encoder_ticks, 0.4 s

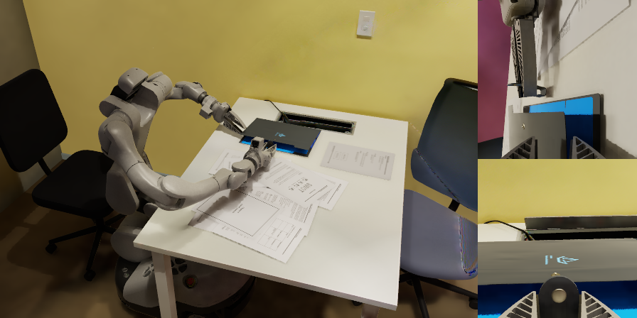R joints -4 -29 -92 -96 64 1 15, 463 306 37, 9 98 -19, 100 -9 0, 32. L joints 132 7 -66 -132 16 -51 -36, 297 387 47, 90 -31 -32, -35 -3 -94, 25. Camera 932 -1404 1175, -28 78 -56, 94 34 0
1999,1717,998,959,2777,2060,2221,32,3547,2125,1300,551,2230,1463,1638,25

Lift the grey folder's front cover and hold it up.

1999,1717,998,959,2777,2060,2221,24,3501,2101,1326,618,2235,1399,1684,26
